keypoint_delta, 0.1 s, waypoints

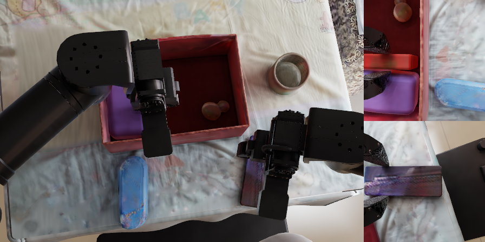R 169 1004 119, -1 100 1, -98 -2 18, 55. L -52 943 218, 0 100 0, -99 0 -12, 31. Camera 1014, 0 98 19, 100 0 0

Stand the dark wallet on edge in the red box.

R502493499487500503512500499 L500495500505501501496501499
